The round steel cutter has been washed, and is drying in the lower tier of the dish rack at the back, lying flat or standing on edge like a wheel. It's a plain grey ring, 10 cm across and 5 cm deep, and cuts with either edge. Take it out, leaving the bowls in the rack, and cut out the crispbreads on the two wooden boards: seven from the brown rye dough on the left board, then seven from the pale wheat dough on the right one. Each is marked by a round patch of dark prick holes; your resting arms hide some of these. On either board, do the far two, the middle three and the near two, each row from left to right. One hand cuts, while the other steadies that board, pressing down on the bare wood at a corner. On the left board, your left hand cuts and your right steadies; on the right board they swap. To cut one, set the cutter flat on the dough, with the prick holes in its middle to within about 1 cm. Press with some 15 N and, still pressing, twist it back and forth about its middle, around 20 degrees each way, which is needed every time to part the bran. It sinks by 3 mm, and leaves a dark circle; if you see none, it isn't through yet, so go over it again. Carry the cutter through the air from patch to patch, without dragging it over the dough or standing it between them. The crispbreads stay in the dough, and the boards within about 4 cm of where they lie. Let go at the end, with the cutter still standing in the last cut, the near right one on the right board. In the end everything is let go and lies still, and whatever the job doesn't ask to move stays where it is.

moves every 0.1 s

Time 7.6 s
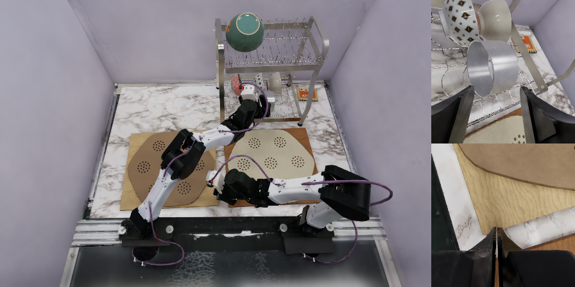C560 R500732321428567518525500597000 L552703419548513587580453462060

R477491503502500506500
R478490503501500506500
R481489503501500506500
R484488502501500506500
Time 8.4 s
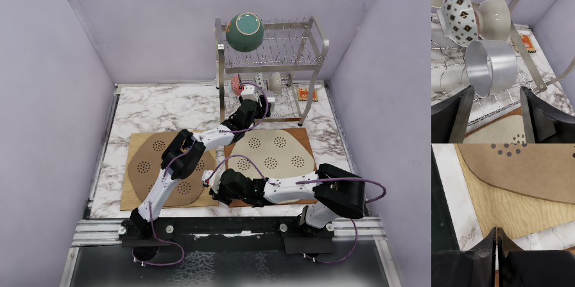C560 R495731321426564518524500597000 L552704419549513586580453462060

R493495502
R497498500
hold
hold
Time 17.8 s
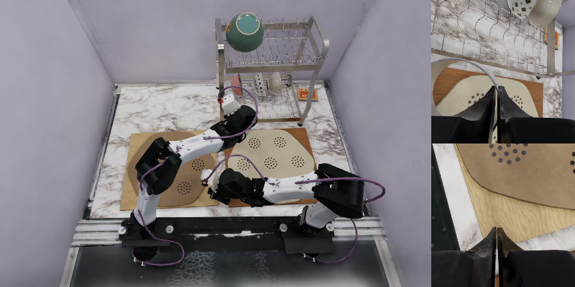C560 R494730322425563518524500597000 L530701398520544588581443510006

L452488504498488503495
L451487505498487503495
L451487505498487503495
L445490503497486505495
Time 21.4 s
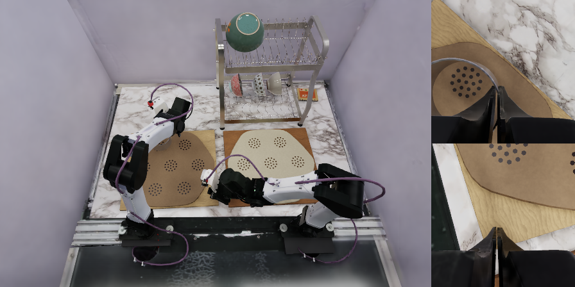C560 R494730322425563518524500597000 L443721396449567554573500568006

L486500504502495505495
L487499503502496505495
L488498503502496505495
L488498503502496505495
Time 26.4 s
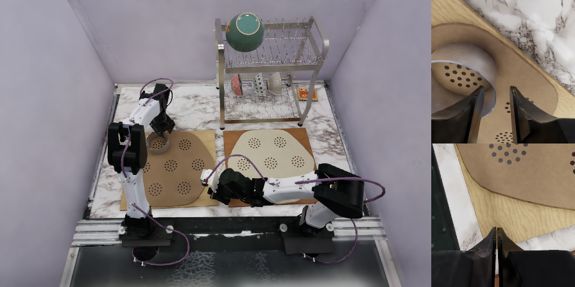C560 R494730322425563518524500597000 L442729395483596520575499566034

L503503496494500496500
L501501499496499497500
L501501499496499498500
L502502496496500499500
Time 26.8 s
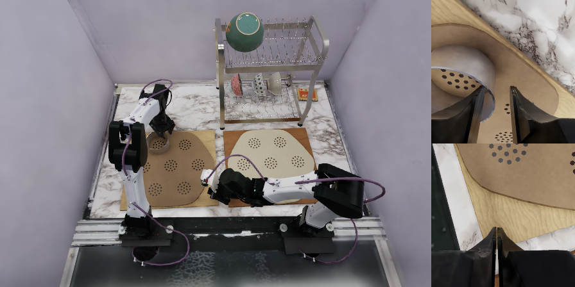C560 R494730322425563518524500597000 L442731395486597518575499566034

L503503492495500500500
L503501492496500500500
L503500493496500500500
L503500493496500500500
L503500492496500500500
L503500493496500500500
L503500493496500500500
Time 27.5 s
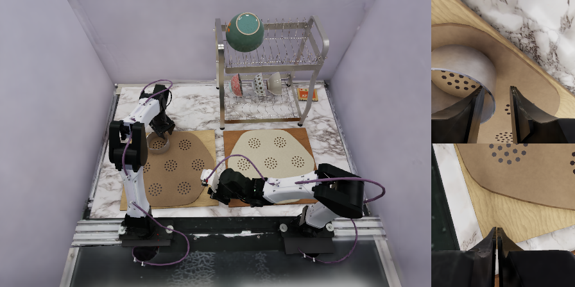C560 R494730322425563518524500597000 L442732395486598517575500567034

L503500493496500500500
L503499496
L503497499
L502497502
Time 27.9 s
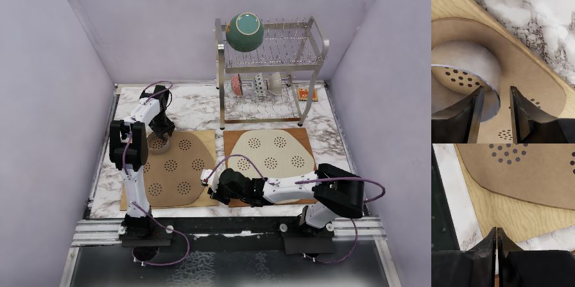C560 R494730322425563518524500597000 L442732393485598513575502566034

L501498502
hold
hold
hold
L501500501501500500484
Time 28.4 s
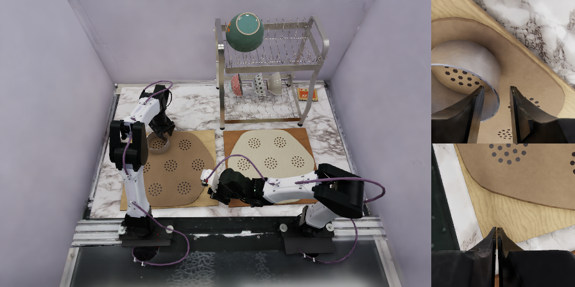C560 R494730322425563518524500597000 L442732393486598513575502566032

L501500501501500500484
L501500501501500500488
hold
hold
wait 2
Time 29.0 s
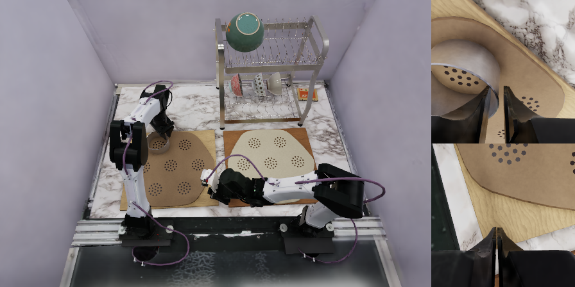C560 R494730322425563518524500597000 L443732393486598513575502566018

R499509499 L500500501501500500481
R499518498 L499500500501500500481
R499520498 L499499499500500500489
R501522498
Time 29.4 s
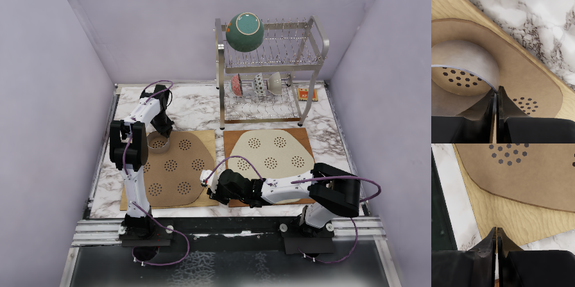C560 R493732322424563518524500597000 L443732394486598514575501566004

R502519498 L499502498501500500500
R501514499 L499505498502500500500
R509520496499500497500 L499509498
R516527493498500493500 L499512498
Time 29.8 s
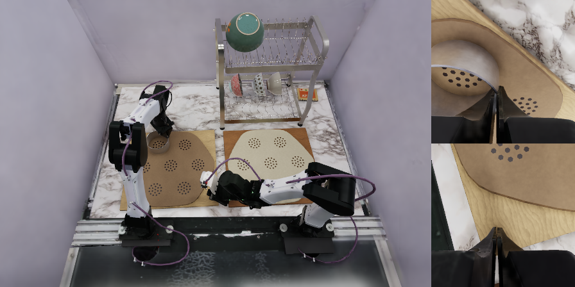C560 R493735322425563518524500597000 L443732394486598516575500566004

R519528492497500491500 L499513498
R519527493497500491500 L499517493498500500496
R519527493497501490500 L500521490496500499496
R521529492497501489500 L500523486494500499496
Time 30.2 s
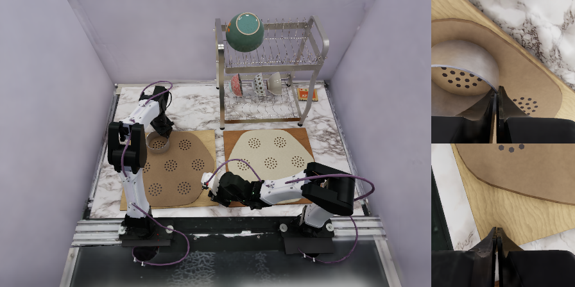C560 R494736321425564518524500597000 L443731394486597518575498566004

R523531492496500488500 L500525484492500499496
R524533491496500487500 L499527482491500499496
R526535490495500487500 L499529480490500499496
R528536490495500486500 L499531477489500498496
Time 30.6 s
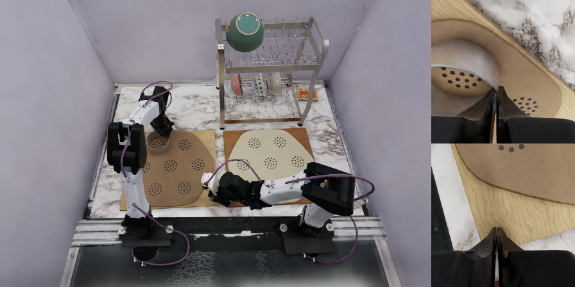C560 R494736321425564518524500597000 L443731394486597519575498566004

R529538489495500485500 L500533475487500498496
R530539489495500485500 L500533474487500498496
R530539489495500485500 L501533474486500498496
R530538489495500485500 L501533474486500498496
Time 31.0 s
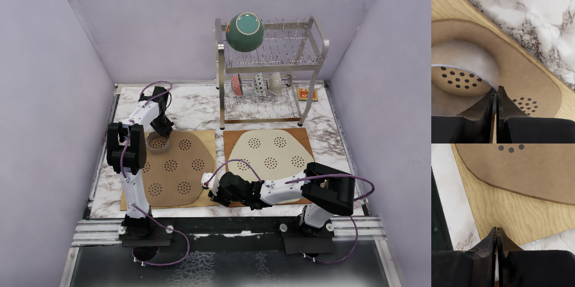C560 R494736321425564518524500597000 L443731394486597520575497566004

R530539489495500484500 L501533474486500498496
R530539489495500484500 L501533474486500498496
R530538489495500484500 L501533474486500498496
R530538489495500484500 L501533474486500498496
R530538489495500484500 L501533474486500498496
R530539489495500484500 L501533474486500498496
R530539489495500484500 L500530474487508496496
R530538489495501484500 L499527475487516495496
R529538489495501484500 L501528471487523495496
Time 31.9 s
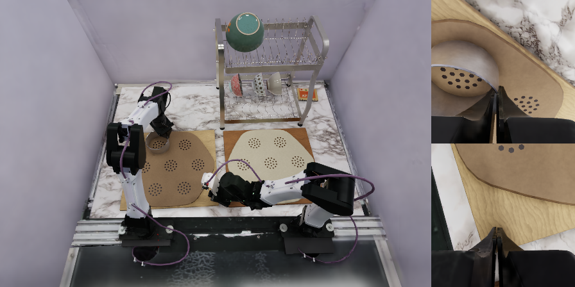C560 R494736321425564518524500597000 L443732393490597520578496562004

R530539489495500484500 L503528469487527496496
R530539489495500484500 L503530464486529497496
R530539489494500484500 L503533461485531498496
R530538489494500484500 L501535459484516496496
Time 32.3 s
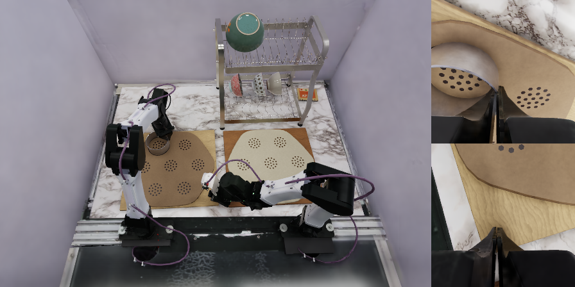C560 R494736321425564519524500597000 L445732391496597522590494543004

R530538489494500484500 L499535458483501495496
R530539489494500484500 L496536463482488496496
R530538489495500484500 L495536467481479497496
R530538489495500484500 L493535471481473498496
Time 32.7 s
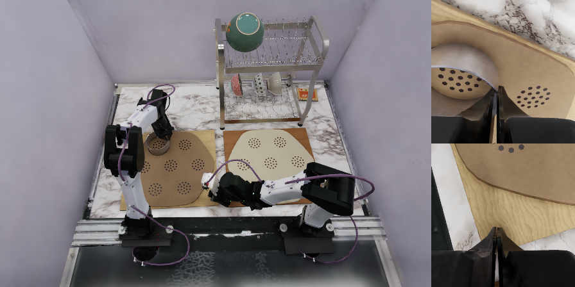C560 R494736321425564519524500597000 L445732392497597524588492546005

R530539489494500484500 L493537471480470498496
R530539489494500484500 L492536472481468498496
R530538489494500484500 L492536473481467498496
R530539489495500484500 L492537473481467498496
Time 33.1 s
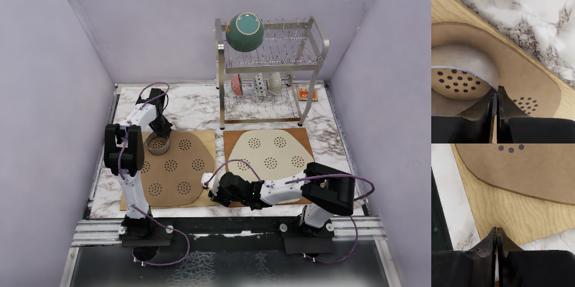C560 R494736321425564519524500597000 L442732394491597523574491567005

R530539489495500484500 L492537473481467498496
R530538489494500484500 L492537473481468498496
R530539489494500484500 L493537473481468498496
R530538489494500484500 L495537471480483499496
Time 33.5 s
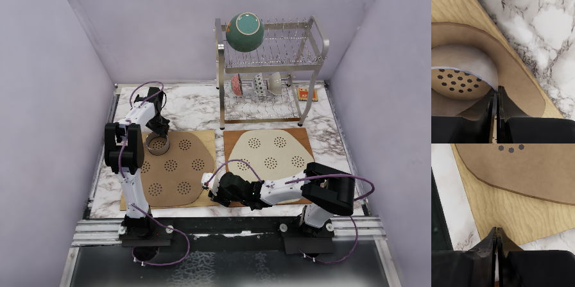C560 R494736321425564519524500597000 L439732396486597520554491584005

R530538489495500484500 L497537470479498500496
R530538489495500484500 L502537467479512499496
R530539489494500484500 L505537465480520498496
R530538489494500484500 L507537463481526498496
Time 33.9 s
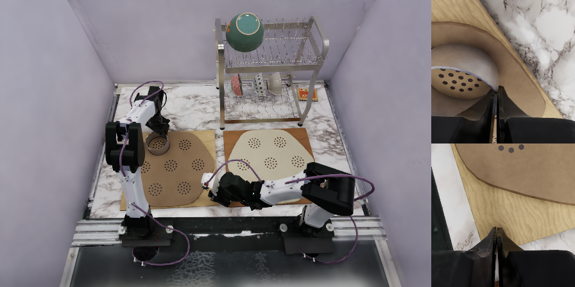C560 R494736321425564519524500597000 L440732396486598517557493582004

R530539489494500484500 L508537461482529498496
R530538489495500484500 L506526470487523498496
R530539489495500484500 L503515480492517498496
R530539489494500484500 L501504490495510498496
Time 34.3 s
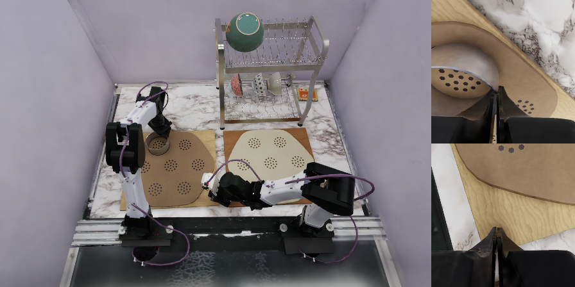C560 R494736321425564519524500597000 L442732394490598519571494570004

R530539489494500484500 L501494498500507498496
R530539489494500484500 L510478499500505498496
R530538489494500484500 L520462499500504499496
R530538489495500484500 L534463501500504499496
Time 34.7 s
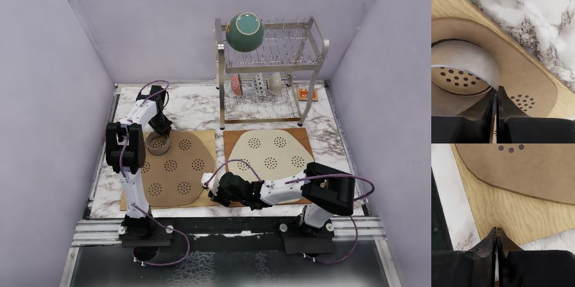C560 R494736321425564519524500597000 L444729395491598519573493568004

R530539489495500484500 L545469502500503499496
R530539489494500484500 L549483497
R530539489494500484500 L533493493497499500496
R530539489494500484500 L530500495496497501496
